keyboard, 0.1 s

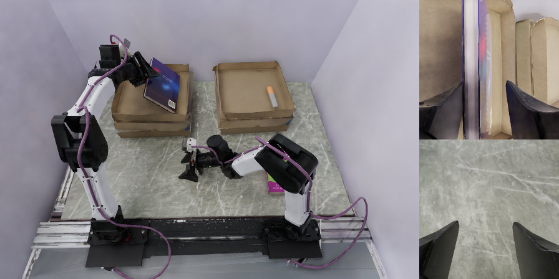R -91 807 350, -95 32 0, 3 10 99, 66. L -221 639 683, 44 49 75, 76 -65 -2, 48. Camera 858, 2 86 52, 100 -2 0

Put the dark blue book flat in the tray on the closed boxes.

R> d14 r2 s1 k1 e2 x1 L> a6 f10
